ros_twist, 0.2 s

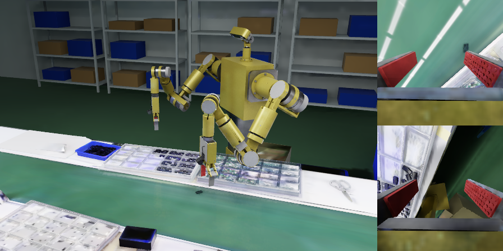R 448 -269 125, 1 5 -100, -22 -97 -5, 83. L 408 429 113, 0 -1 -100, -1 -100 1, 83. Camera 958 1672 870, -33 -88 -34, -94 35 0

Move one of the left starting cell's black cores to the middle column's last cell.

right_twist: {linear: {x: -0.015, y: 0.223, z: 0.023}, angular: {x: 0.04, y: 0.04, z: -0.37}}
right_gripper: {position: 0.083}
left_twist: {linear: {x: 0.000, y: 0.000, z: 0.000}, angular: {x: 0.00, y: 0.00, z: 0.00}}
left_gripper: {position: 0.083}
